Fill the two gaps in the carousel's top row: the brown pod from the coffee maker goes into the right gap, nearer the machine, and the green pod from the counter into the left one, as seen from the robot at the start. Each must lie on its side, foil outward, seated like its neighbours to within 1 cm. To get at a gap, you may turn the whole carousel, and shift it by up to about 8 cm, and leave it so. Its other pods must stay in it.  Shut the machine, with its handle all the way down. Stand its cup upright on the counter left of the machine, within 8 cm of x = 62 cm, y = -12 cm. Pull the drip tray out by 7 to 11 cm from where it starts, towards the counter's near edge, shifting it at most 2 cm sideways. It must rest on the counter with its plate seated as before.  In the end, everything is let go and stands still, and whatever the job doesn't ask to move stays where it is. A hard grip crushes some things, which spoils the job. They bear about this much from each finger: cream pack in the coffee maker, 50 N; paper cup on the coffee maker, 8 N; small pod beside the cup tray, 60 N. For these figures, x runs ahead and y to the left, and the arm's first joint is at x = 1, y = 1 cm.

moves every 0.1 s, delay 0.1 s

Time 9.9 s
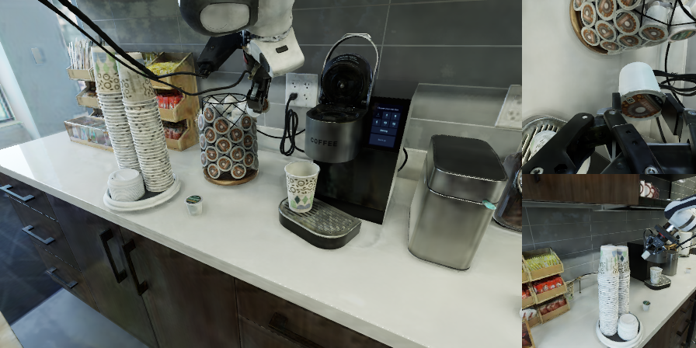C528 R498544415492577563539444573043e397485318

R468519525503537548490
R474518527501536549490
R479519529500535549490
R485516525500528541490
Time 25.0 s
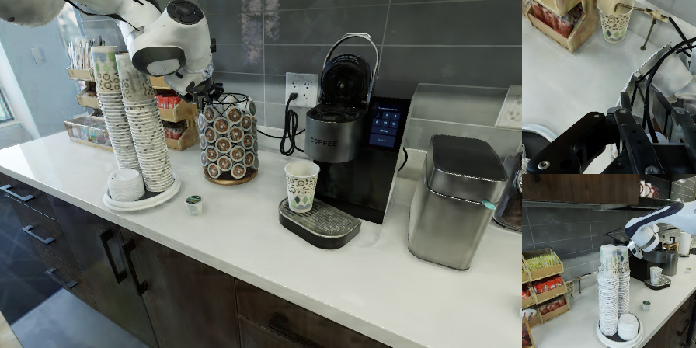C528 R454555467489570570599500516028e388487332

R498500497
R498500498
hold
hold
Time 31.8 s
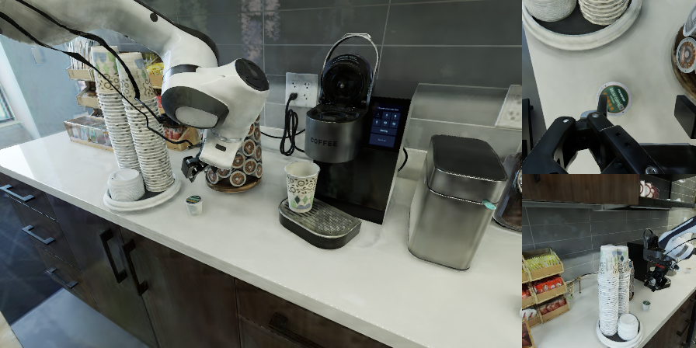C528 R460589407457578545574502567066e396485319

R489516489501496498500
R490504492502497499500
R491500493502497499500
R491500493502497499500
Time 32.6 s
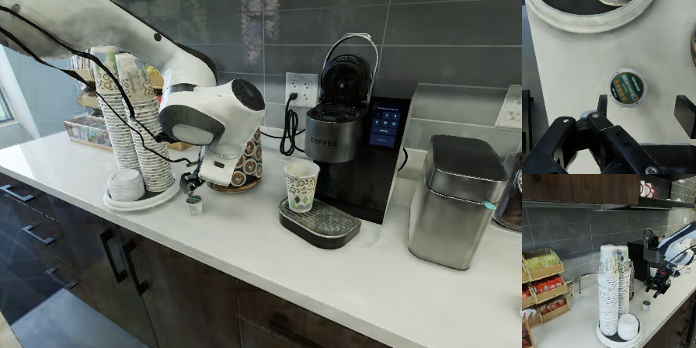C528 R457596404457579543571501570066e397485320

R497497497
R500498499
hold
hold
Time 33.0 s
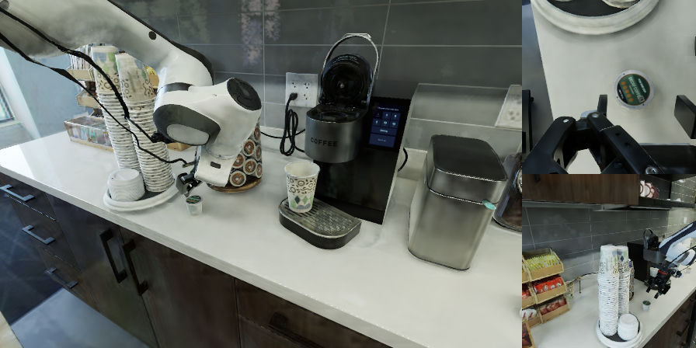C528 R456595403457579544571500570066e395484318

R501501501
R501501502
R501501502
R501501501
R501501501
R501501501
R501501501
R501501501
R501501501
R501501501
R501501501
R501501501
R499505503
R497509505
R493518510
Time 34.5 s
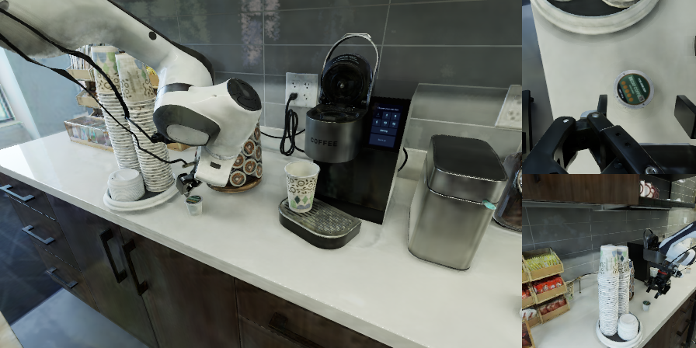C528 R456595403457579544571500570066e396485318

R488526513
R487526513
R487524511
R489519509
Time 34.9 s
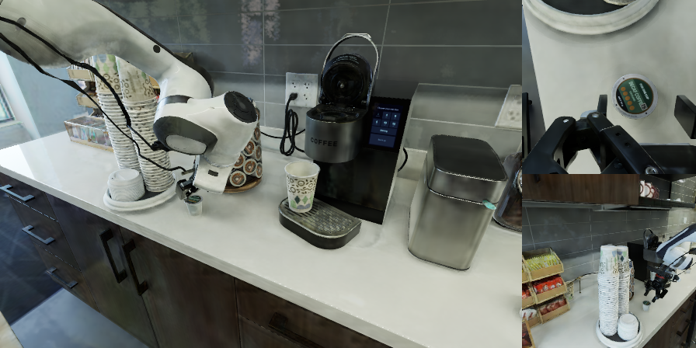C528 R454602406457579544572500570066e397486321

R491514508
R492510506
R494507505
R495504503
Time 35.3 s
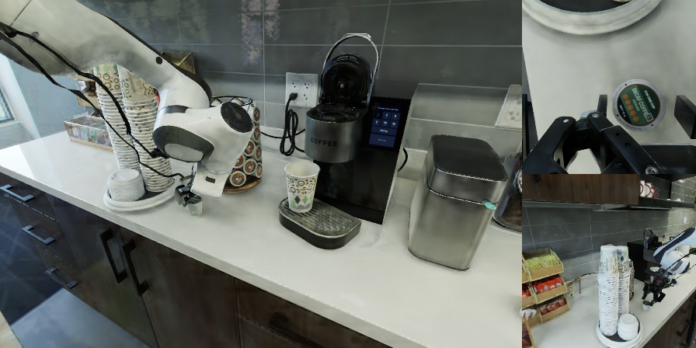C528 R451606409457579544572501570066e398487323

R496502502
R497501501
R497501501
R497501500500500500460
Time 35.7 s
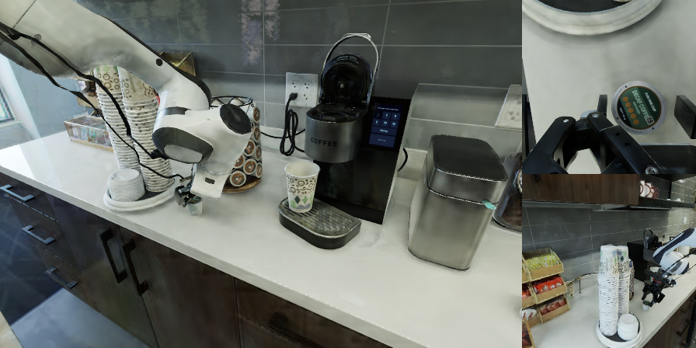C528 R451607409457579544572501570066e398488324

R497500500500500500460
R498500500500500500460
R500499499500500500460
R500499499500500500460
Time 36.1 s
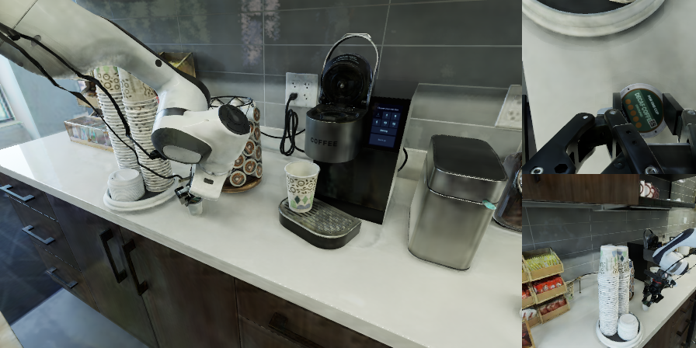C528 R450607410457579544572500570040e398488324

R501499498500500500462
R501499498500500500462
R500499498500500500462
hold
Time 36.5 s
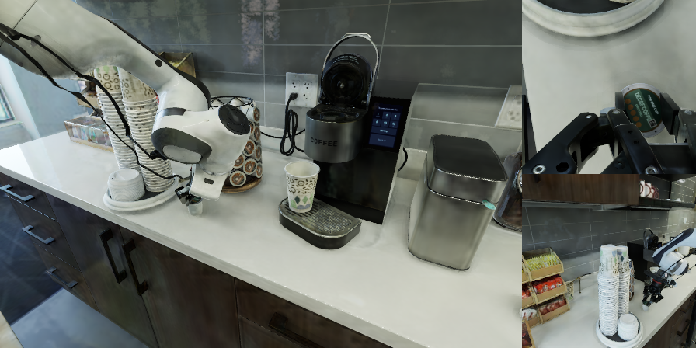C528 R450607409457579544572500570038e398488324

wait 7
R499493500
R499486500
R499472501500498498490
R499459501500496496490
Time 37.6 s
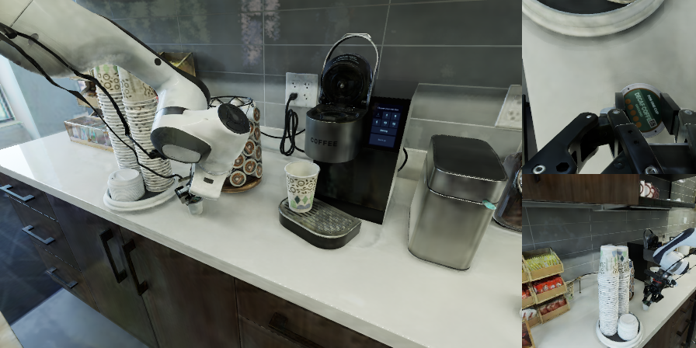C528 R451606409457579544572500570038e397487323

R498454502500489488490
R498454503500483481490
R497459506500477473490
R498464508501472467490
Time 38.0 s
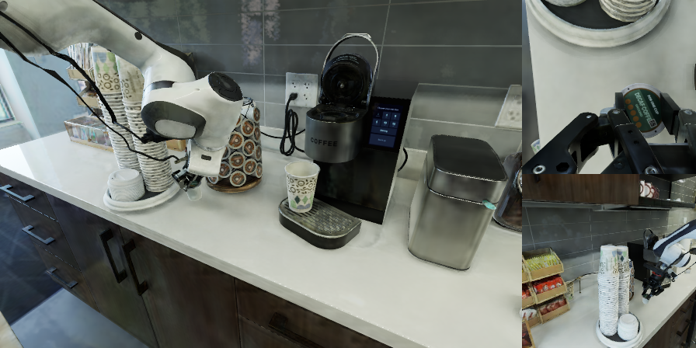C528 R450594410462583541562490578038e392483319

R498468508501470464490
R498470508502469464490
R499469508502469463490
R499469508502468463490
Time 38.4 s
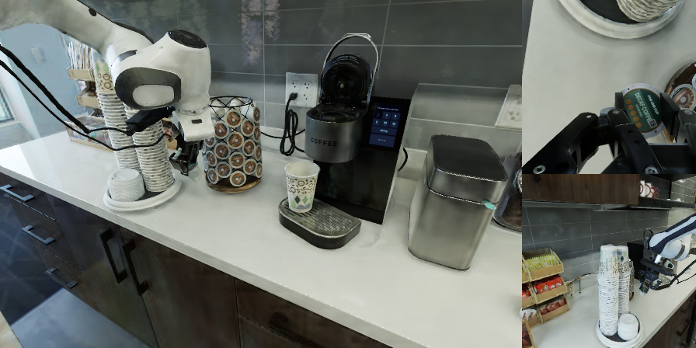C528 R450584414482592534529472591038e383479313

R499468508502468463490
R499467508503468463490
R499466508503468463490
R499466508503467463490
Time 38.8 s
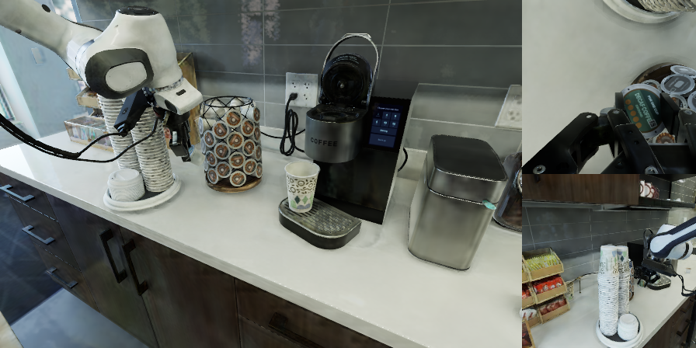C528 R450575417506594534487467593038e376476307

R498465509502467463490
R497465509502467463490
R497465510502468463490
R496465510502468463490
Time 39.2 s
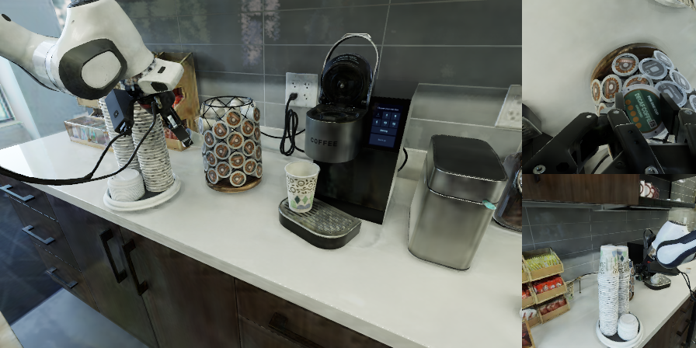C528 R450565420527586542447477582038e371475301

R496471509502473469490
R497476507501479475490
R499484504501487484490
R501489503500492490490
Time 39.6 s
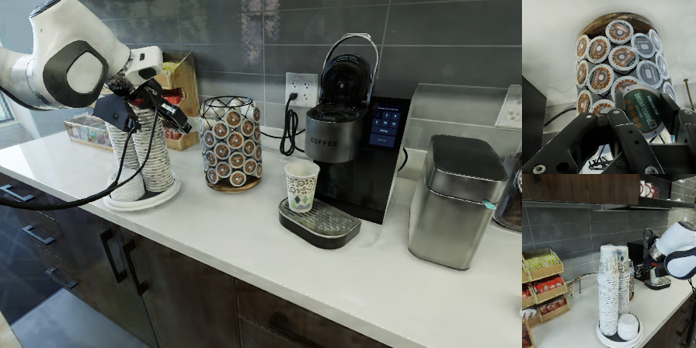C528 R449558422539576553424494565038e368475297

R502492503500496494490
R502493503500497496490
R503493504500498496490
R502493504500498497490
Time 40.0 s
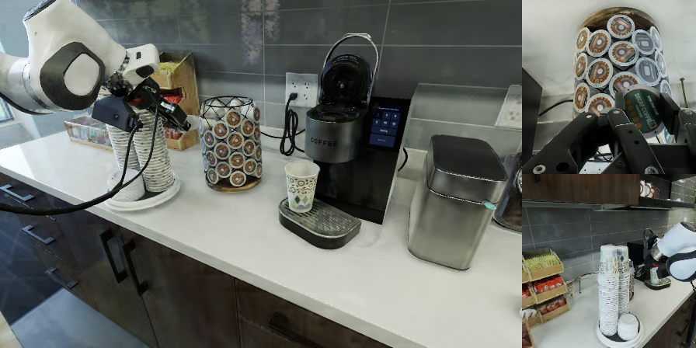C528 R449557422540574554421497562038e367474296

R502494503
R502496503
R502497503
R502498503
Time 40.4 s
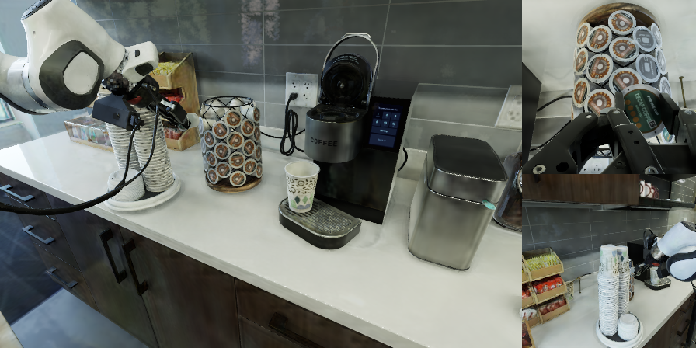C528 R449556422540573555420499561038e367474296

R501499503
R501499502
R501500502
hold
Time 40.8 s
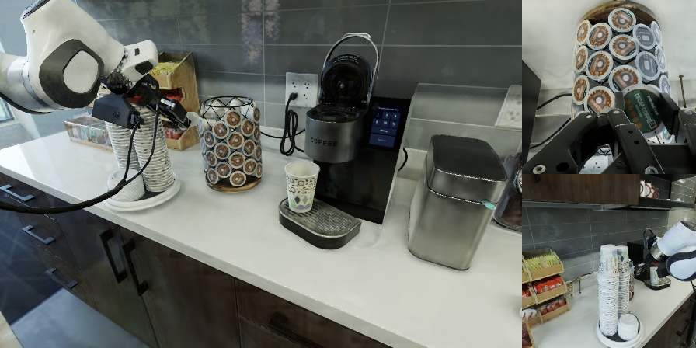C528 R449555422541573555420499560038e367474296

R501502501
R501502501
R501502501
R501502501
R501502501
R501502501
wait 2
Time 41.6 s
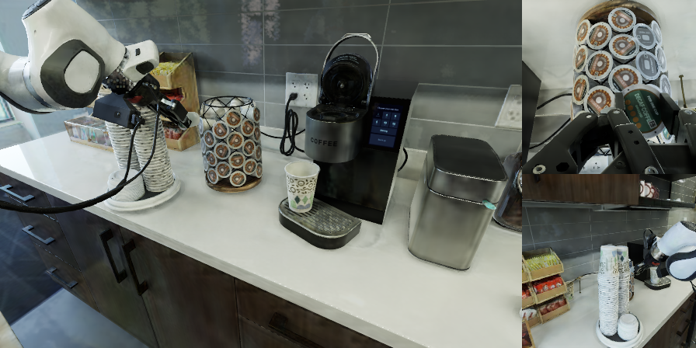C528 R449556423541573555420499560038e367474296

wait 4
R501500501
R502501503
R505502507
R508504510
R510505513
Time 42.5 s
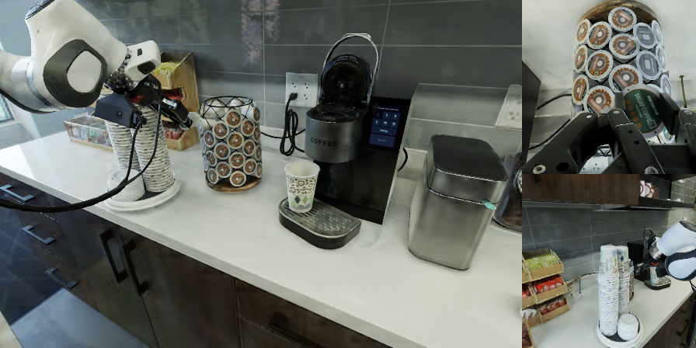C528 R450556424540573555420499560038e368475297

R512505515
R513504517
R513503518
R513503518
